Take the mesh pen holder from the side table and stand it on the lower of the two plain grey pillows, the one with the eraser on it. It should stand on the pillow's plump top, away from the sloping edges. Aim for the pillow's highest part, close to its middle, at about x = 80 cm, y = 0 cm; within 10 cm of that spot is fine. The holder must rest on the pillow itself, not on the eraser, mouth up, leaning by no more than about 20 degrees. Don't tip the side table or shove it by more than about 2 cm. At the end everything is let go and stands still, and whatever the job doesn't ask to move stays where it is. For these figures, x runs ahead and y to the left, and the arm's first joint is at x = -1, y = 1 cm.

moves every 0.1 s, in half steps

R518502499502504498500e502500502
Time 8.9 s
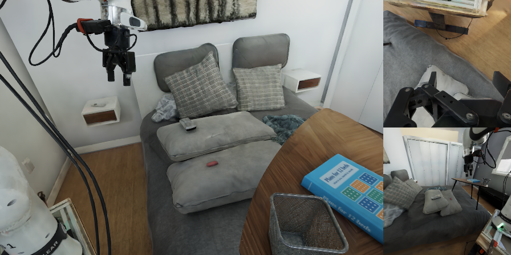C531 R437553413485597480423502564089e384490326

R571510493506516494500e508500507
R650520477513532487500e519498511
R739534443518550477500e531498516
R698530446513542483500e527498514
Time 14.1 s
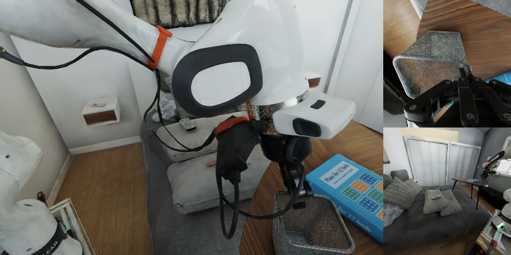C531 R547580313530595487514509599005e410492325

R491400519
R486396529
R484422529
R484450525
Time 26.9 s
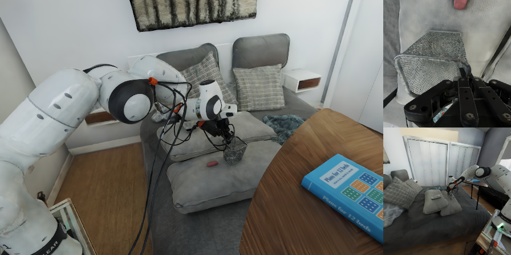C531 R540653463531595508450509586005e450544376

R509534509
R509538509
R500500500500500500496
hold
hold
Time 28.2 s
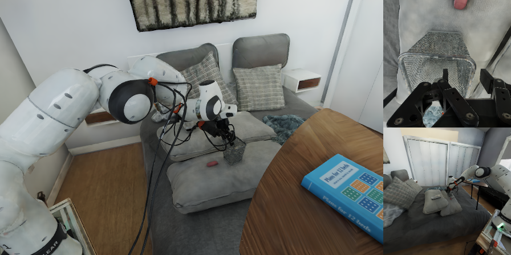C531 R540653463531595508450509586060e450543375

R484454497500500500534
R473414492500500500525
R459384489500500500515
R449370486500502502505
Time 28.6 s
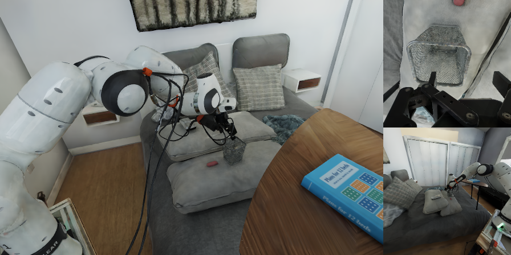C531 R539645463532594509450509586089e448538374

R441370482
R449412478495502508500
R459454479495502508500
R473490482497502510500
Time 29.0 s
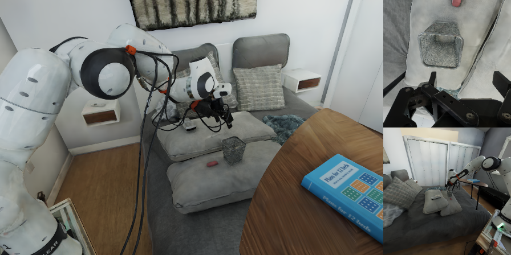C531 R534627462534594509449510586089e442525370

R481508487497504510500
R486512493499504508500
R488506497499502508500
R490502501500502506500
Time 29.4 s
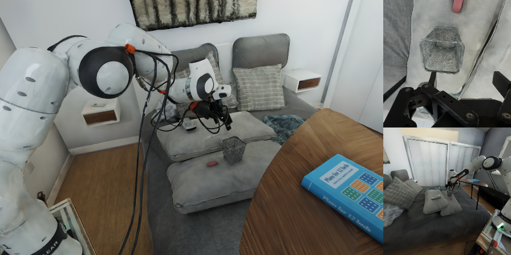C531 R533629461532594508450509586089e442524369

R494498504
R500496502
R504496502
R506496502
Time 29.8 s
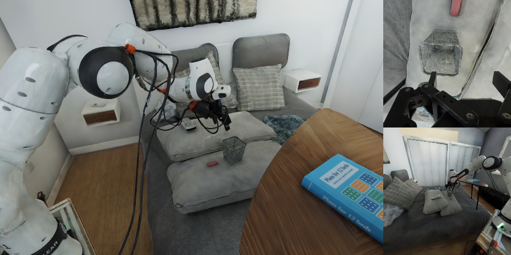C531 R532629461531595508451509587089e442524369

R506496502
R504498504
R504500502
hold
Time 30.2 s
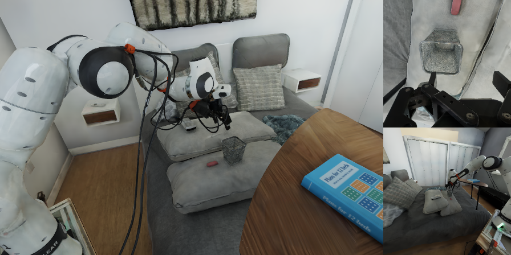C531 R532628461531595508451509587089e442524369

hold
R502502502
R502502502
R502502502
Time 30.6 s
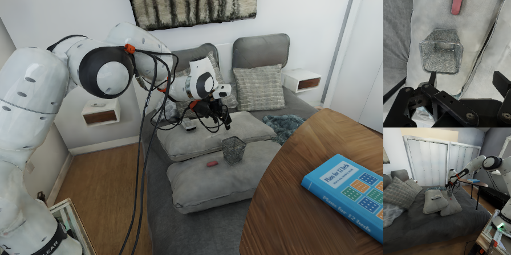C531 R532628461531595508450509586089e442524369

R502504502
R502504502
R502504502
R502504502
R502504502
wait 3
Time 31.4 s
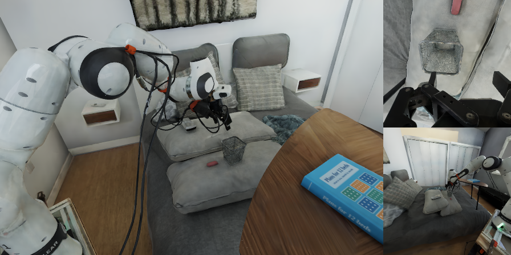C531 R532629461531595508450509586089e442525369

hold
hold
hold
hold
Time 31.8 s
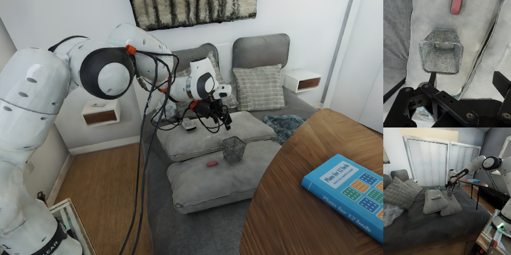C531 R532629461531595508450509586089e442525369

hold
hold
hold
hold
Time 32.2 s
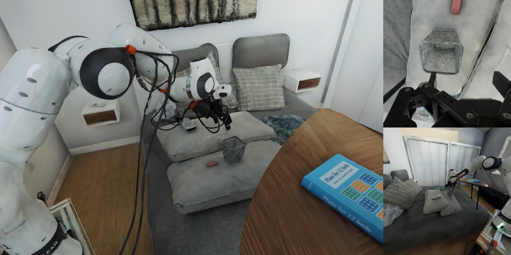C531 R532629461531595508450509586089e442525369

hold
hold
hold
hold
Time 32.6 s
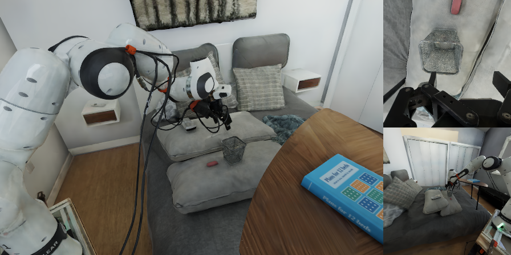C531 R532629461531595508450509586089e442525369

done
